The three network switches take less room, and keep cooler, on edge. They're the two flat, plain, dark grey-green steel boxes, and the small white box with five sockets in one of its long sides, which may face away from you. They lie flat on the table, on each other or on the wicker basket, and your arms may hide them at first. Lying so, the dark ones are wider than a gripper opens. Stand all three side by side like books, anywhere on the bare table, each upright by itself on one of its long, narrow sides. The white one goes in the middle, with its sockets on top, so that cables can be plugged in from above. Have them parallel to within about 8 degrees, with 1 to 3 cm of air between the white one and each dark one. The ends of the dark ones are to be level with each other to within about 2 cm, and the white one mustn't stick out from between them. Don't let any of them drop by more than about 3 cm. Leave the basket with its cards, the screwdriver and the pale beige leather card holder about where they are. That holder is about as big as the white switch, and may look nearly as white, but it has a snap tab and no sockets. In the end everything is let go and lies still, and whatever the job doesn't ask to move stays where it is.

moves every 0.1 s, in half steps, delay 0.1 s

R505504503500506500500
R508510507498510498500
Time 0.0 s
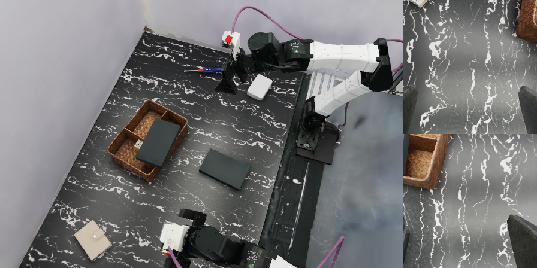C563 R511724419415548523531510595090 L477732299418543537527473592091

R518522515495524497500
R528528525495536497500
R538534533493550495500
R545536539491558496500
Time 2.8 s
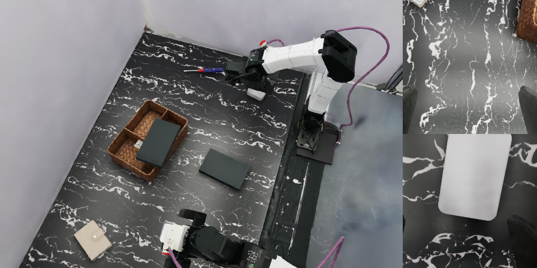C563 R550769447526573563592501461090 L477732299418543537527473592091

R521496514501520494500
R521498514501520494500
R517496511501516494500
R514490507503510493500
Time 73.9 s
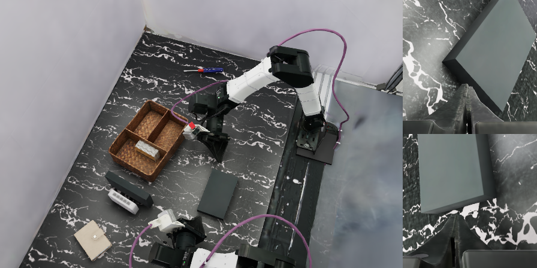C563 R511775367487539409434565538000 L493776321507539592569432524000

R517500502497502495500
R515500503
R515500503
R515500503
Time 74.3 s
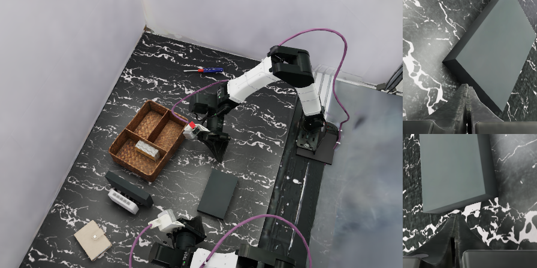C563 R512775367487539409435566538000 L493776321507539592569432524000

R513500503
R508500500
hold
hold
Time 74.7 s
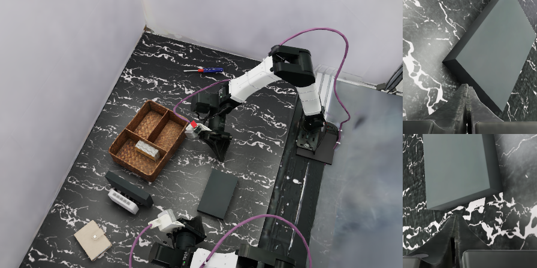C563 R513774367487538408436568537000 L493776321507539592569432524000

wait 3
R498508498 L502506502
R496514499 L503514503
R493528495 L504528507
R492540493 L508540508
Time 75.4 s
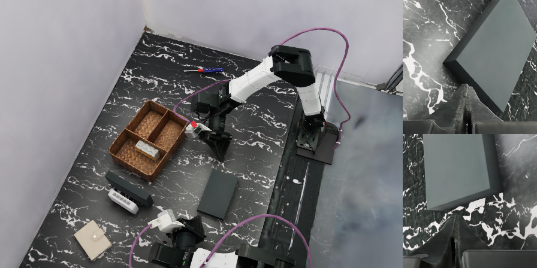C563 R512774367486538408436567537000 L493775321506538592570433523000

R494544493 L512544508
R494548493 L516546507
R496546493 L514538507
R496542491 L514536507
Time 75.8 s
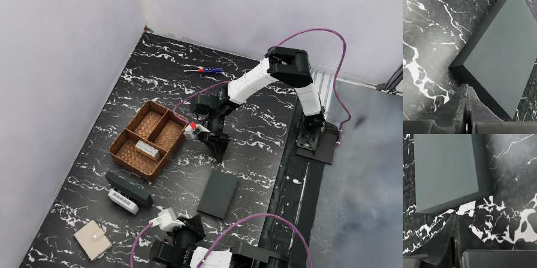C563 R511778367485537408435566538000 L493779323507538592571433523000

R497538488 L513532505
R499538486 L515532505
R498536482 L516530507
R500534484503500495500 L518528506
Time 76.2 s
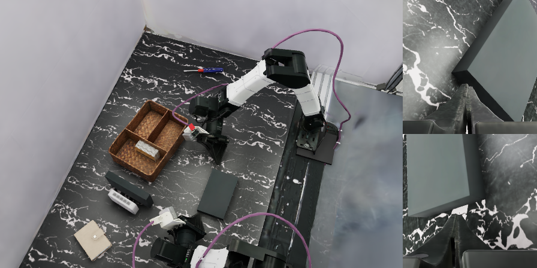C563 R510779366485537408435566537000 L493781325506538592571433523000

R501534485503500493500 L517526504
R501534487503500493500 L515524503
R500532492503500495500 L512522499
R501532494505500495500 L514524497497500495500
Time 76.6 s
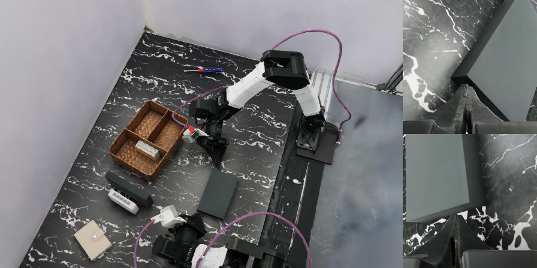C563 R510780365485536408435566537000 L493782326506538592571433522000

R503530495505500495500 L516522497497500495500
R503528495505500493500 L515522495497500495500
R503530495505500493500 L515520495497500495500
R503530495505500493500 L515520495497500495500
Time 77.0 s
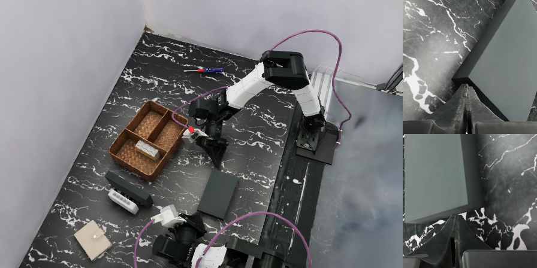C563 R510781364485536408435566537000 L494783326506538592571433523000

R503526495505500495500 L513518495499500494500
R500518498 L510512498
R495508503 L504504499
R495502503
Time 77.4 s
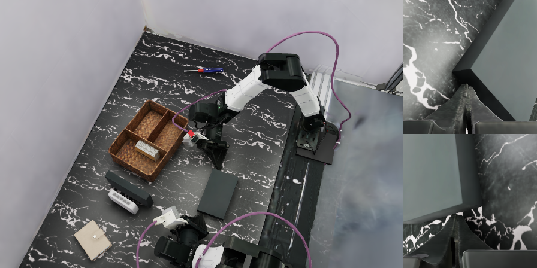C563 R511784363487537408437568537000 L495785325507539592569432523000

R495500503
R497500503
R497498503
hold
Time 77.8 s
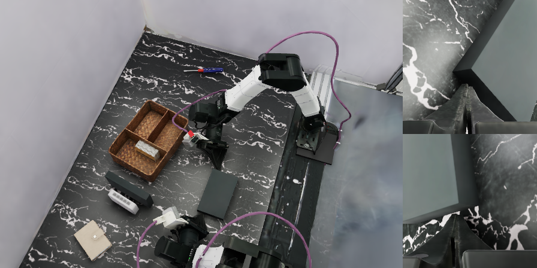C563 R510784364486539409437567538000 L495785325507539592570432523000

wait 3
R498498498 L500498502
R497498495 L501498506
R496496491 L504498509
R493494487498500502500 L507496513
R490490484497498505500 L513494513503504497500
